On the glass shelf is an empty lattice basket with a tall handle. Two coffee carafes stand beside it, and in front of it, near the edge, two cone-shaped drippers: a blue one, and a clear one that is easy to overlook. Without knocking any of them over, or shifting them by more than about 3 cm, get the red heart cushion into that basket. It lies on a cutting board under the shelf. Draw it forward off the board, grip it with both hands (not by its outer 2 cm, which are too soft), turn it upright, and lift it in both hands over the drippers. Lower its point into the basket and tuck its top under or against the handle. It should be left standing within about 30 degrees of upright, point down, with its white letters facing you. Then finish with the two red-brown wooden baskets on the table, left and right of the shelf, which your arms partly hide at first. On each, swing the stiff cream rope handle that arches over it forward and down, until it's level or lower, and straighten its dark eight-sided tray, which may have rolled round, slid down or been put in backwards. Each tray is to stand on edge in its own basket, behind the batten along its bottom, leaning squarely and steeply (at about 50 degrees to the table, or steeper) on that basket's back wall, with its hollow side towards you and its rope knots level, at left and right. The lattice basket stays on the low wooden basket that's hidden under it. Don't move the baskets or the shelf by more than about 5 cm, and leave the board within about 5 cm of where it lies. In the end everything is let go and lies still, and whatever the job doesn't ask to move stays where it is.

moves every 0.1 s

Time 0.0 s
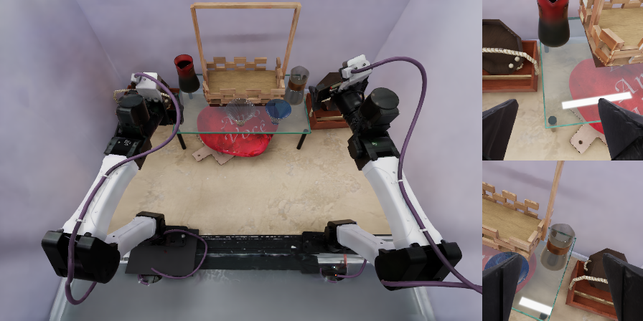C562 R560615379469493595592475528091 L438644381512524596599495489091

R502512494496498507494 L511506494499498492500
R504523489491497513494 L521511488498496485500
R505533483487496520500 L531517484498494478500
R506532479486495523500 L532515483499491473500
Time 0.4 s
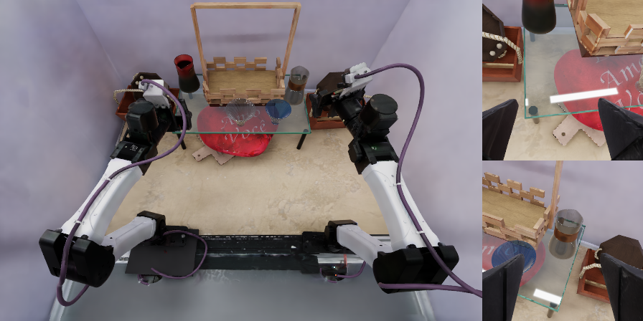C562 R562624377468499595594487532086 L446650377515528595598484489091

R503530477487495525500 L529512485501488471500
R501530477486494526500 L527510488502486470500
R500532478485494527500 L526509490502485469500
R500532479485495527500 L526509491503485468500
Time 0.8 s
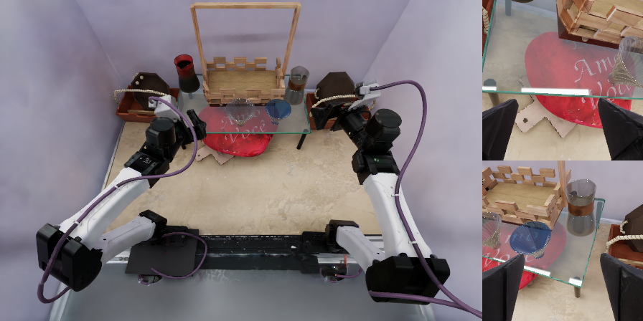C562 R565635371465505594593513534086 L458659370515530594592462497091

R500533479484495526500 L526510492503485467500
R499533478484496526500 L526511493503485467500
R499532479485496526500 L526511494503485467500
R500533478484497526500 L527513496503484467500
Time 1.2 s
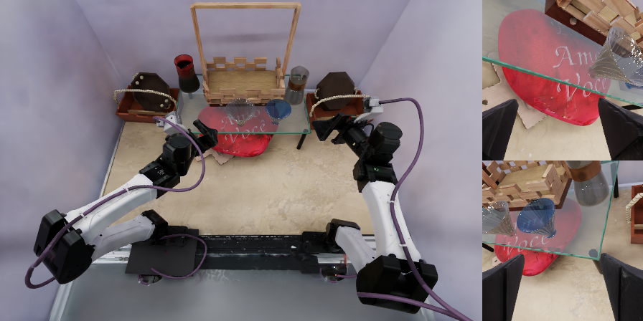C562 R567648365463513592586541530086 L468667366514528595579439506091

R498521484489497519500 L517507500503487475500
R498518485490497518500 L517507500503487474500
R498520485490497518500 L518507499503487473500
R498518487491498515500 L515505499503489477500
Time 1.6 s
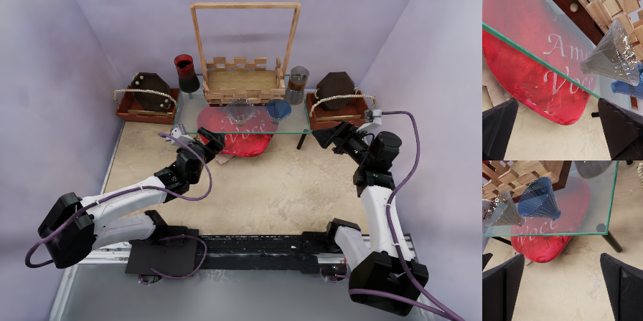C562 R568657360459518590577559523085 L475673363512527596565425513091

R501521486490499516500 L520513497502490477500
R500521486490499517500 L519512499502488474500
R500518487491499514500 L515509500503489478500
R501522487490500515500 L519513497502490477500
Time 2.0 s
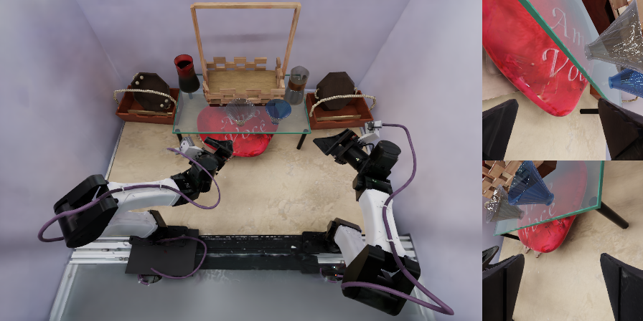C562 R569665357458522588568571515085 L482681361511527595553417518091

R500521487490499516500 L519512499503489474500
R500520488491499514500 L517509500503490477500
R502524488489500515500 L519515498502490476500
R501525487489500516500 L519513500503489474500
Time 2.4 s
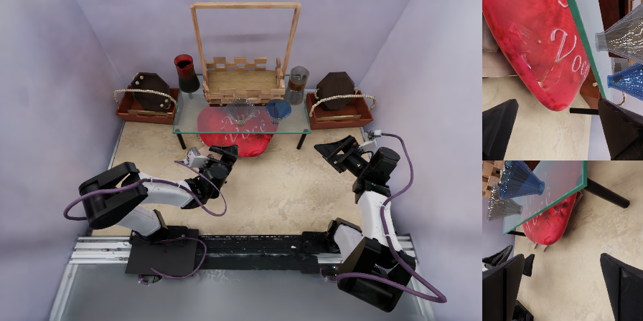C562 R570672353456526586558581505085 L488688360510527596537410521091

R500521488491500514500 L517510501503490476500
R502525487489501515500 L520514502502490476500
R501524488489500515500 L522510504503489473500
R501521489491500513500 L522507505504490475500
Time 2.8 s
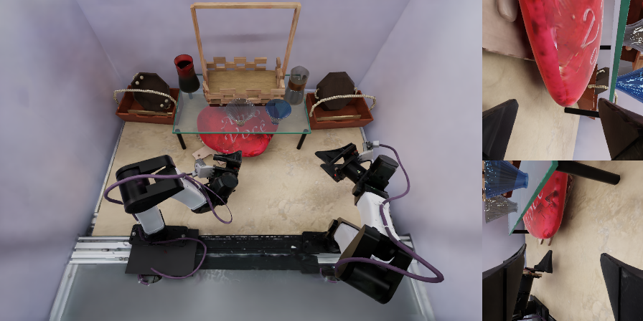C562 R572681350455530584546588493085 L494697358508527596520405525091

R501525488489501514500 L516499505504492480500
R500523488490500513500 L507488506505494485500
R501521489491500512500 L504482507505495489500
R500514491494500509500 L503486506504496493500
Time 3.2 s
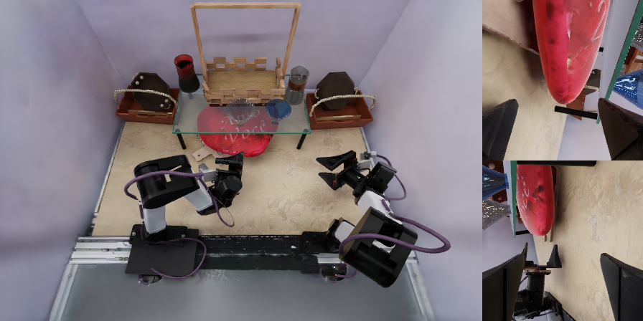C562 R573691346453536581532592478085 L497699358509525596506403524091

R498512492496499508500 L502490505503496496500
R497509493497499506500 L501492505502496497500
R498511493496499507500 L501493504502497497500
R499509493497499506500 L500497502
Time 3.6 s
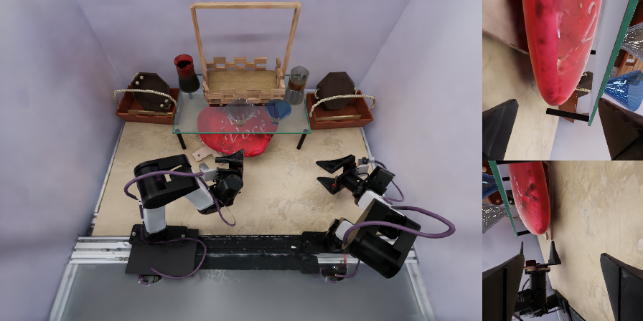C562 R573695344452538579526592472085 L498697360507522597502403522091

R499507494498499505500
R498506494499499504500
R497507494498499504500 L501502499
R498507494498499504500
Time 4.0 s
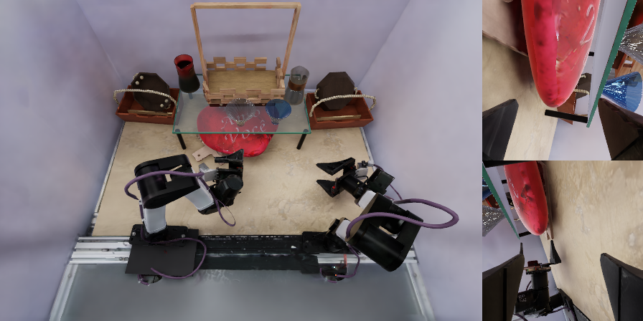C562 R574697343452539579522592468085 L497697360506522597501402522091

R499504496499498503500
R498501497501498502500
R497499497502498502500
R497497498502498502500
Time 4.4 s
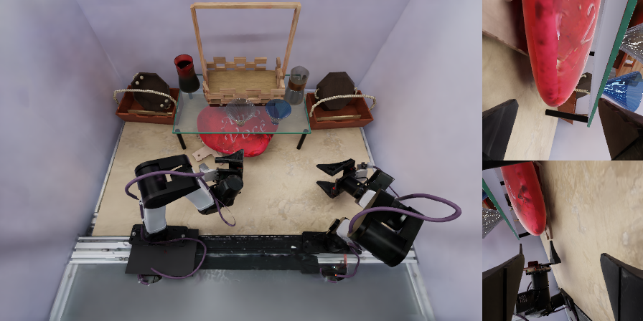C562 R574699343452540578521592466085 L498697360506522597502402522091

R497497498502498502500
R497497498502498501500
R497498498
R498499499
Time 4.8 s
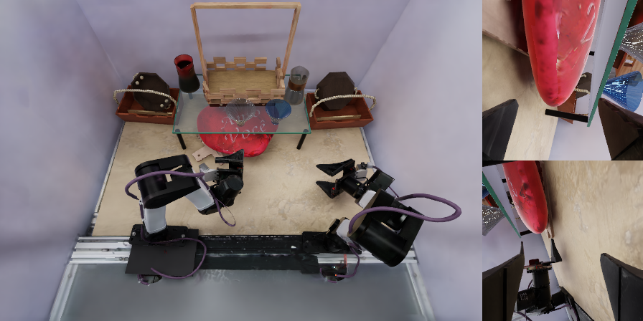C562 R574698342451539578520592467085 L498697360506522597502402522091

hold
hold
hold
hold
L504502514499498501500
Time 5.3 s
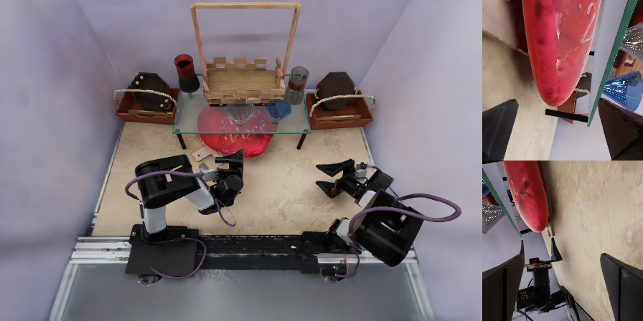C562 R573698342450538578520593468085 L498697360506522597502402522091

L508504529498496501500
L507505528498496501500
L504508532497496502500
L503512532496497503500
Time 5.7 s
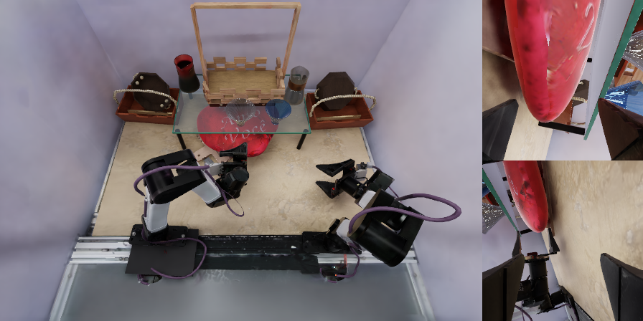C562 R573698342450538578520593468085 L501697368502522598499402522091

L504511535496498503500
L504510537497499502500
L501509532497501503500
L502510530497502503500
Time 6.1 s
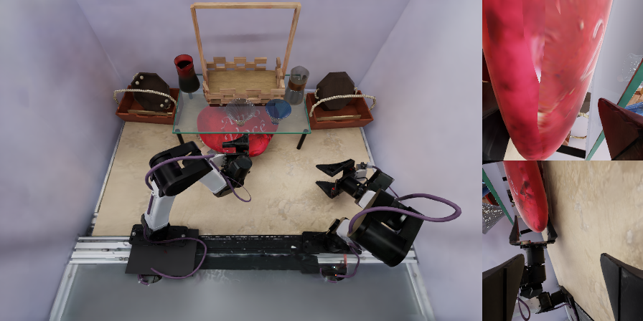C562 R573698342450538578520593468085 L502699379498524597497403523091

L502507521498503503500
L502505512498503503500
L501504503498503503460
L501503501499502503460
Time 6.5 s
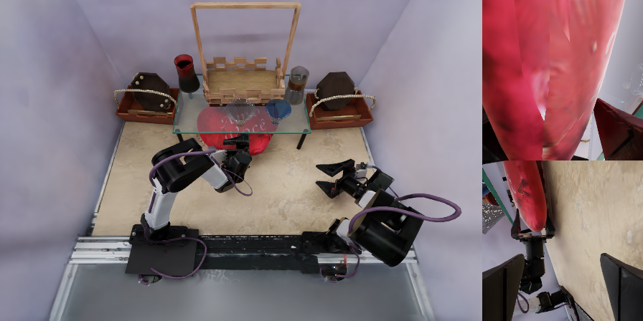C562 R573698342450538578520593468085 L503700383499525597498403525080

L500502501499502502460
L500500502500501502460
L500500502500501501460
L500500502500501501460
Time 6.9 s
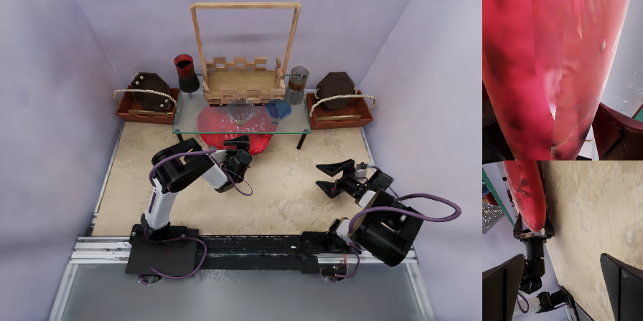C562 R573698342450538578520593468085 L503701383499525597501403525071

L501497493
L503495486
L503494480
L502492478
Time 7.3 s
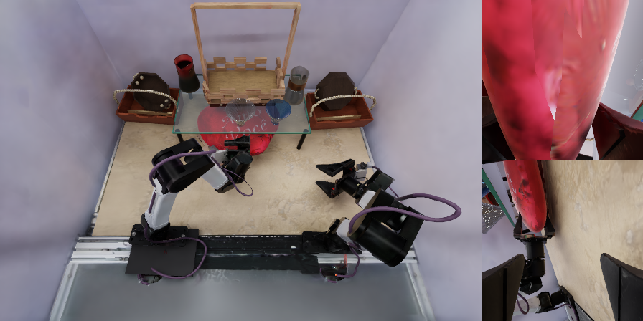C562 R573698342450538578520593468085 L504701382499525597501403525071

L500492477
L497491480
L494490484501497498490
L493490486502497498490
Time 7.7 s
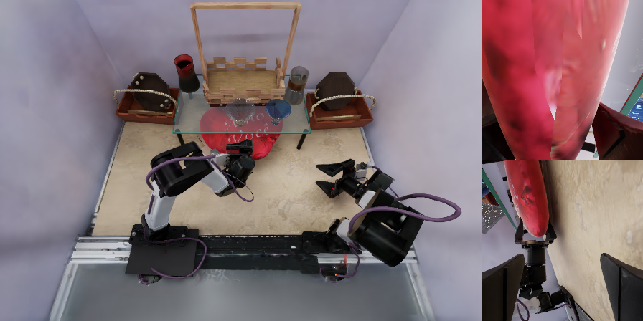C562 R573698342450538578520593468085 L506700377502526597503403526071

L494489486502497498490
L494488485502497498490
L494488488502497498490
L493488491502496498490
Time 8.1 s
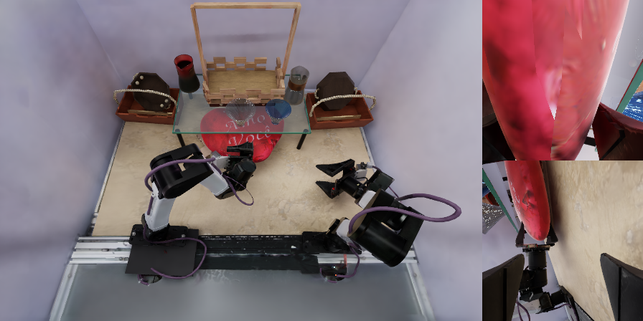C562 R573698342450538578520593468085 L507700374502526597504404526071

L492489494502496498490
L491489495502496497490
L491489496502496498490
L492489496502496498490
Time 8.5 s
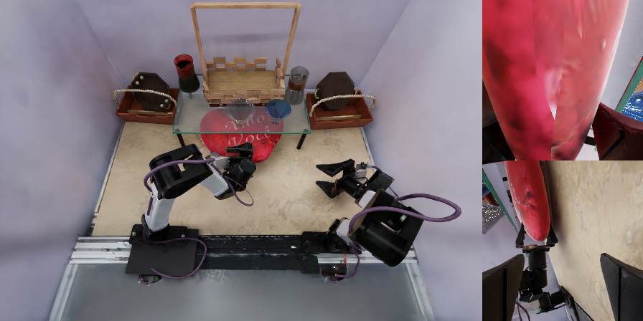C562 R573698342450538578520593468085 L506700373502526596504404526071

L493489497502496498490
L496490498503497497490
L498493500502498498490
L499496500
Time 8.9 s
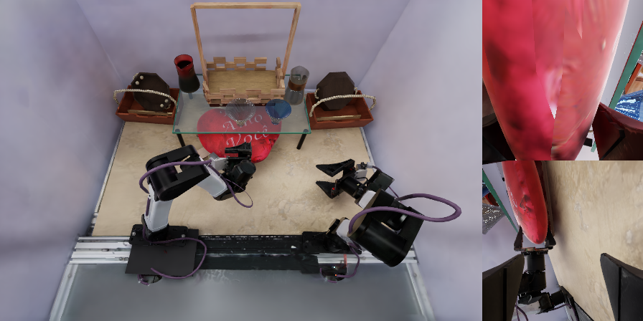C562 R573698342450538578520593468085 L504698373499525597503403525071

L501496501
L501497501
L502497501
L502497501
L502498501
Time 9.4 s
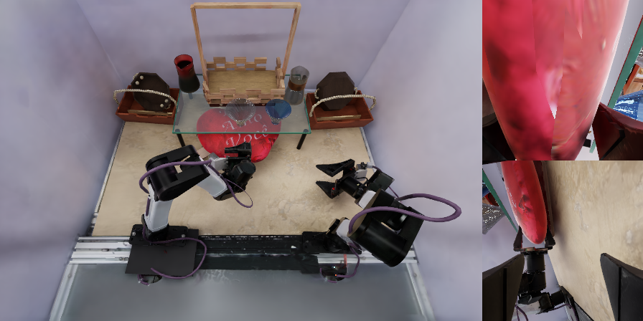C562 R573698342450538578520593468085 L504698373499525597502403525071

L502498501
hold
hold
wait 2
L500499485501505499490
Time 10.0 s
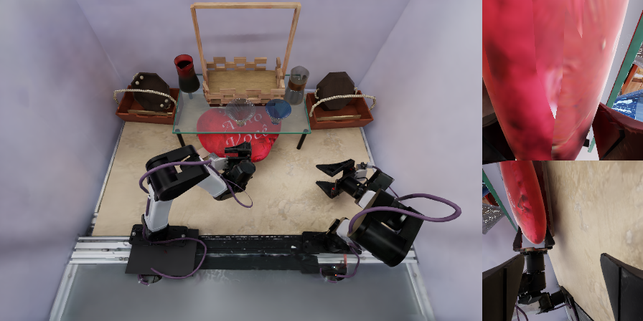C562 R573698342450538578520593468085 L504697373499524597501403524070

L500498470502510499490
L500499468502511500490
L504499463501514500490
L506497463501515500490
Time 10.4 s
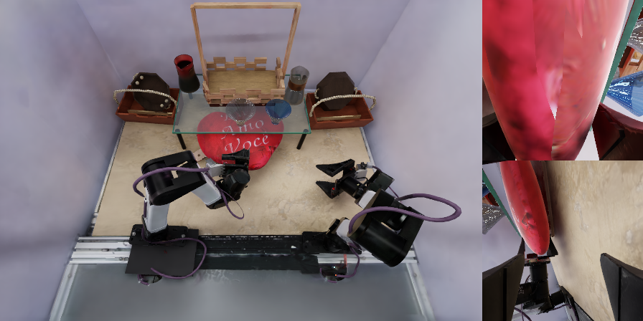C562 R573698342450538578520593468085 L503697363508523597502403522070

L504499468501513500490
L506500463500515501490
L507501461500516501490
L505502466500514501490
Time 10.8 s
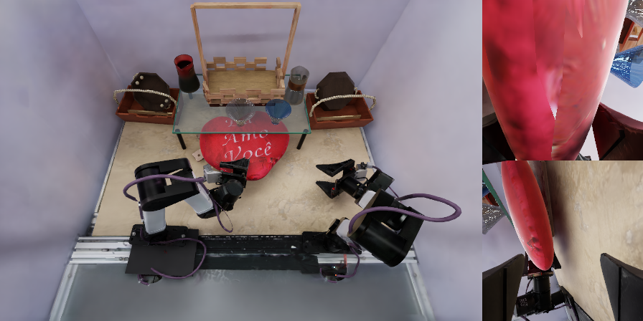C562 R573698342450538578520593468085 L504696352521522595505402521070

L507502462500515501490
L508502461500516501490
L506503466500514502490
L509502462500516502490
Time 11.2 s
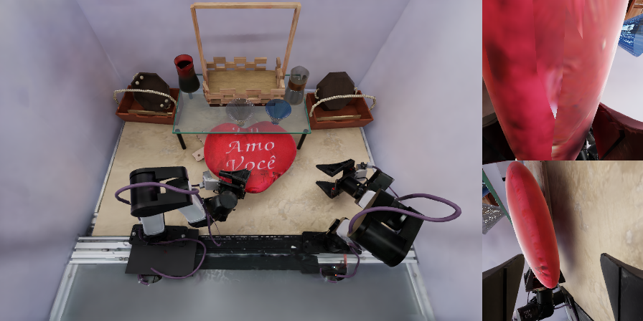C562 R573698342450538578520593468085 L505696341533522592507402520070

L510502461500516501490
L508503466500514502490
R494505504503493503500 L509506461499515502490
R488509509507487505500 L511507461500516502490
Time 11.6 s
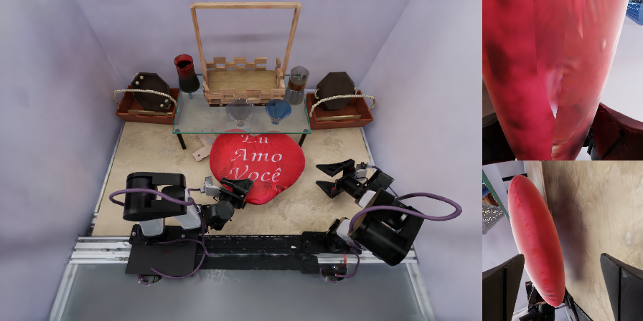C562 R573699343449537578520593468085 L508695330545521587509402519070

R489508509507487505500 L507508469500513502490
R479503508509482504500 L506520475500511502490
R474493509515480502500 L504532483500508503490
R463491507515475501500 L502532488500506504490
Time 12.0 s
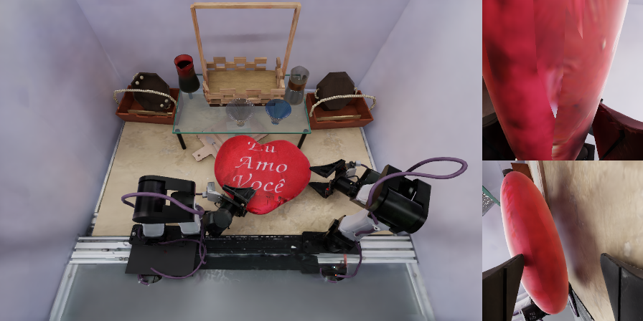C562 R566704343436533569518594471085 L510700323552522582511402519070

R459492503511475502500 L501523491500505504490
R469489503509481502500 L502504494500504500490
R473490503507486502500 L502501496
R477492503505489502500 L501506496500503502490
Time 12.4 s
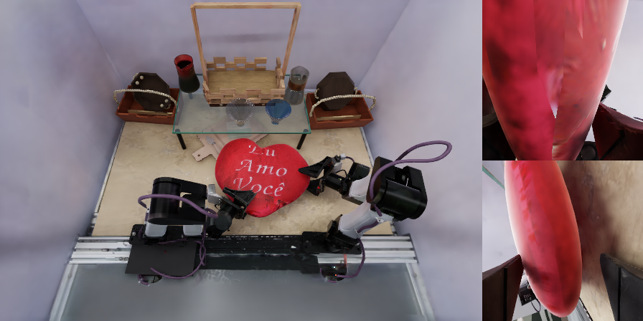C562 R556704343424529558522596481085 L510701323554521582511402518070

R476494503504490502500 L500507495500503503490
R480495502503491502500 L500508496500503503490
R484497502502494502500 L500508496500502503490
R487498502501497501500 L500507498
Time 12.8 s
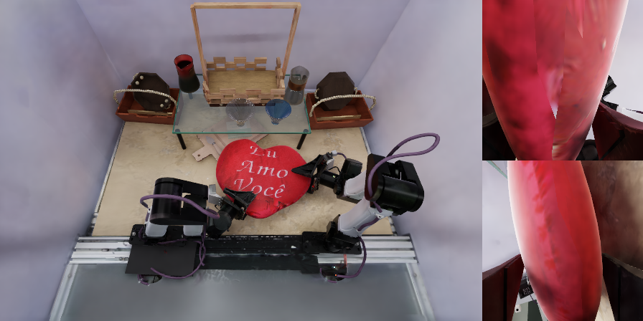C562 R550703343419527552522596485085 L511702322555522580512402518070

R488498503 L499504499
R489500502501499501500 L499502500
R489501502
R489501502500499501500 L499501501
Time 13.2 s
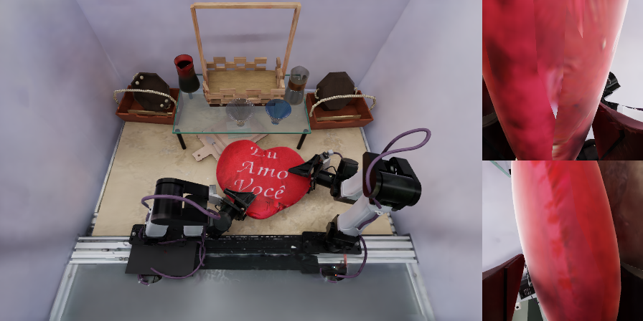C562 R547703343418526550521597485085 L511703321556522580513402518070

R491500503 L499501501
R495499504 L499501501
R497499503
R498499502
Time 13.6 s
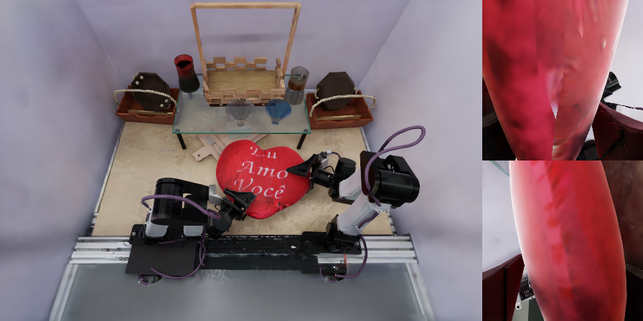C562 R545703343417526550521597485085 L511703321555522580513402518070

R498499501
R498499501
R498499501
hold
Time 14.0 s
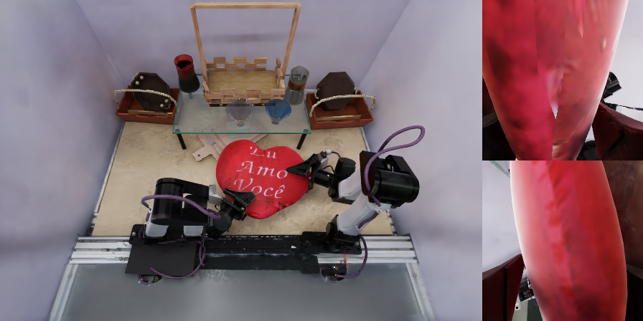C562 R545703343418526550522597486085 L510703322555522581513402518070

hold
hold
hold
hold
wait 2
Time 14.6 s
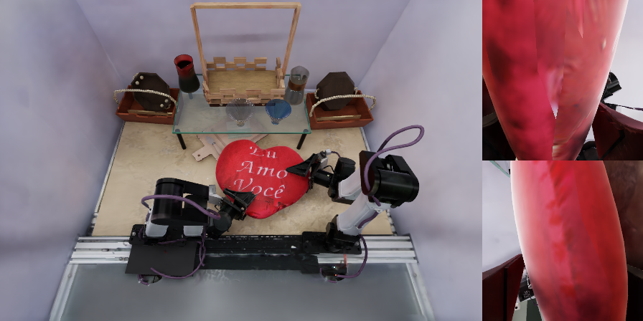C562 R545703343418526550522597486085 L510703322555522581513402518070

R499500500500499500460 L500502499500501501521
R499500500500499500460 L500502499500501501521
R499499499500499500460 L500503499500501501520
R499499499500499501460
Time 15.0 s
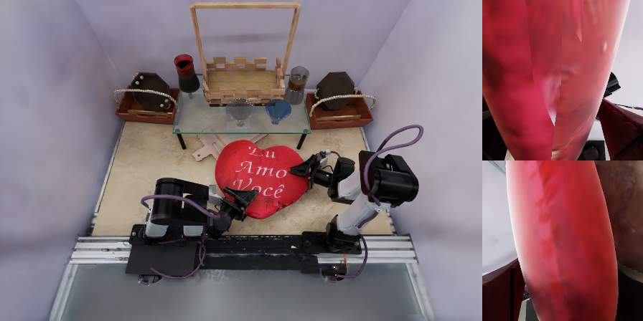C562 R545703343418526550522597486074 L511702321555522580512402518089

R501499500500499501460 L499502499
R501499500500499501460 L499502500
L499502500
L497503499497506503500
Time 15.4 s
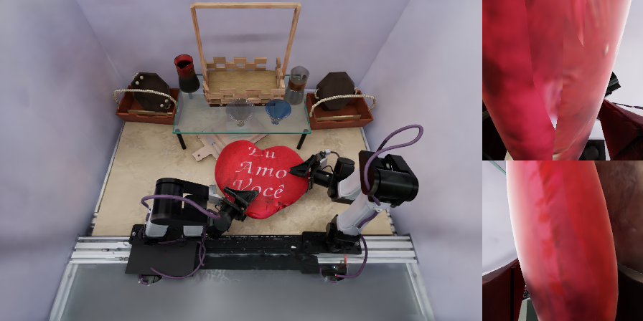C562 R544703343417526550522597486074 L511702321556522580512402518089

L494503497495513505500
L490503498493519507500
L488502500493521507500
L488501502494524506500
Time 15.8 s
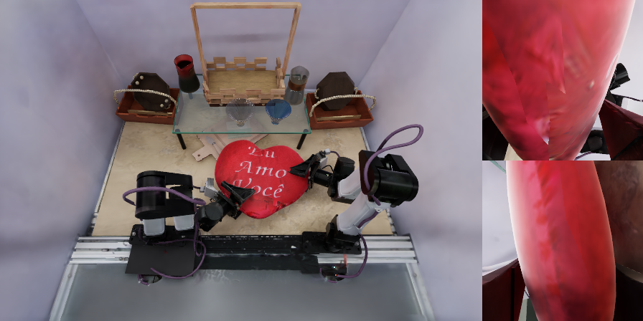C562 R544703343417526549522597486074 L507703322563529571520404522090

L487501502495527505500
L480501507496528504500
L476499510497530503500
L485498501498525501500
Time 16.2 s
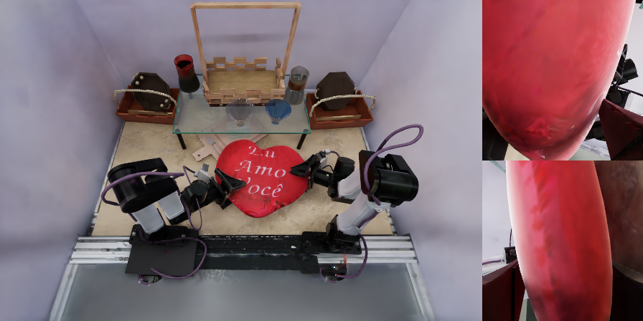C562 R544703343417526549522597486073 L497704331573538557530407523090

L488496501500525499500
L489496502500526498500
L488495508501522498500
L491495519502518497500
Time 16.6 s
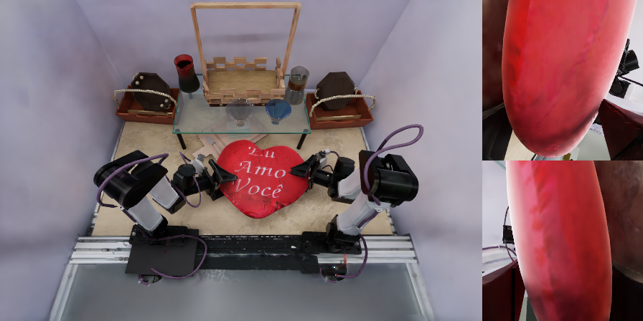C562 R544703343416525549521597487072 L491705336581538544533408520090

L499495514502518497500
L502494516502516496500
L500494519502512497500
L501495512502509497500
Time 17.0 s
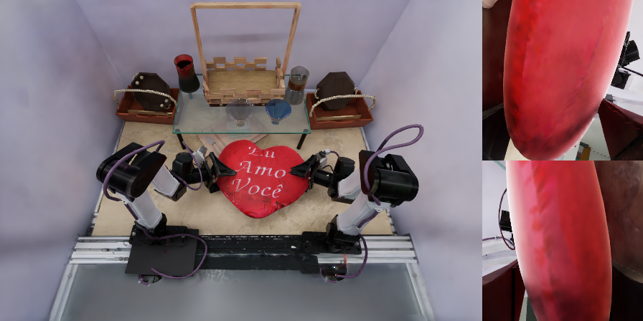C562 R544703343416525549521597487072 L490705341586537535533407516090

L507495509502509497500
L510495507502508497500
L511494509502506497500
L511495509502505497500
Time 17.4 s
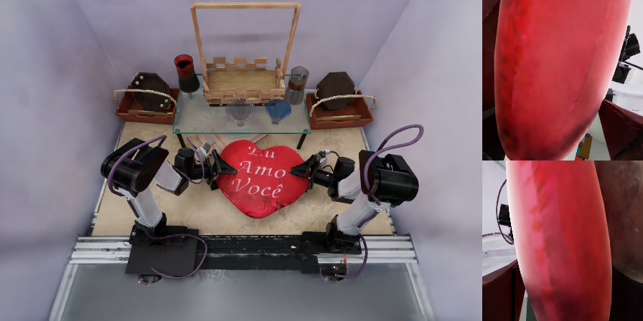C562 R544703343416525549521597487072 L492704342589535529533406514090

L511495509502505497500
L511495510502504497500
L511495511502504497500
L509495508502502498500
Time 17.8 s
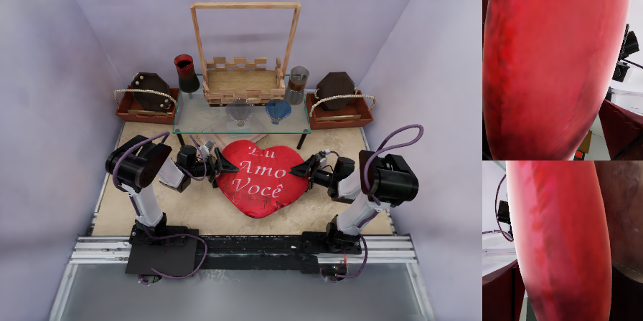C562 R544703343416525549521597487072 L494704344591534525531406513090

L507495507502502498500
L505495505
L505495505
L505495505
L505495505
L504495505
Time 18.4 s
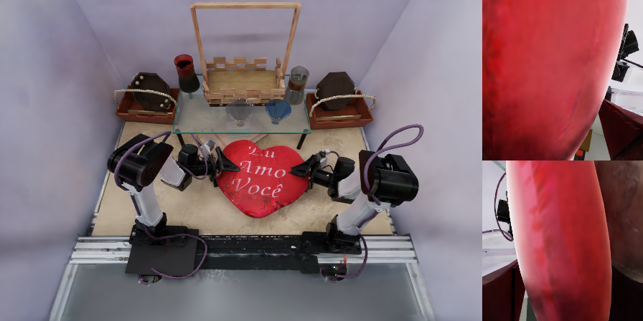C562 R544703343417525549521597486072 L495704345591533524531406512090

L503496503
L501497501
L501498500
L500498500
L500498500
L500498501
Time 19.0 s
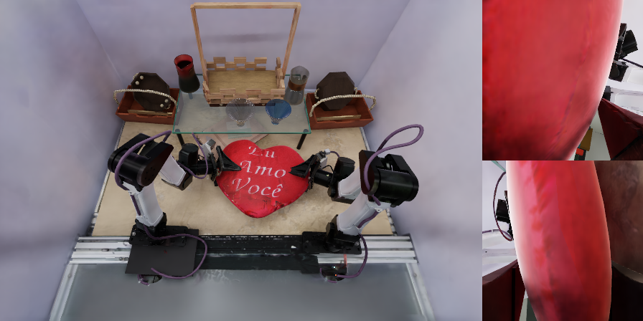C562 R544703343417526549521597486072 L495704345592532524531405511090

L500498501
L500498501
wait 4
L500499501501499500460
L500499501501499500460
L500498501501500500460
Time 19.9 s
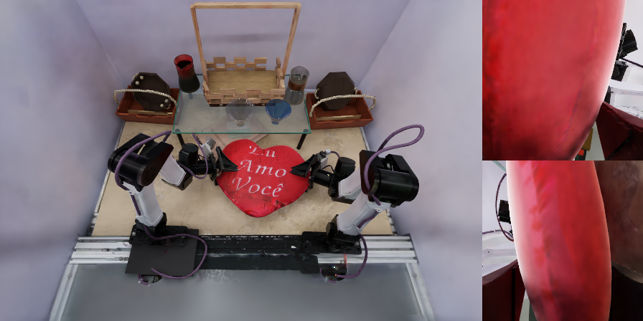C562 R545702343417525549520597485072 L495704346592532524531405511080

L500499501500500500460
L500499500500500500460
L500499501500500500460
R488497491502497497490 L489495491502500500490
R476494482504493497490 L479491481504500500490
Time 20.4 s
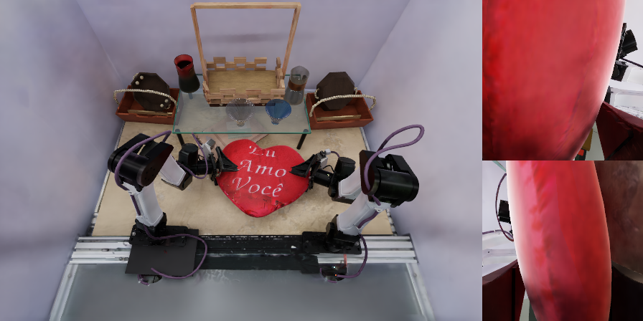C562 R545702343417525549520597485072 L495704346592532524530405511080

R475494481504493497490 L478491479504500500490
R471492476506491496490 L475489473507502501490
R470491473508490495490 L474488473508503501490
R464489468509488494490 L469486468510503502490
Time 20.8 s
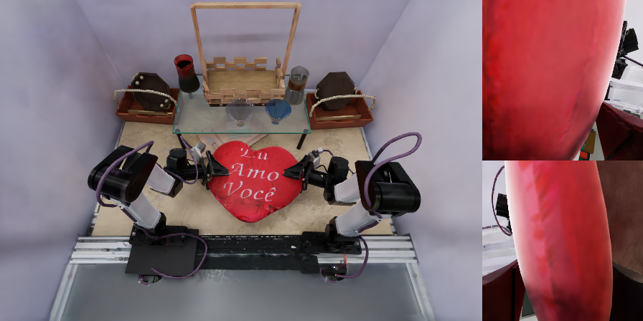C562 R535697338413524543523597493072 L486699339591530529530405506080

R472494473508490494490 L477490472508504502490
R478489474511493493490 L483484474511503502490
R482485474514496493490 L487479475514503502490
R486476474519497492490 L490471476519503502490
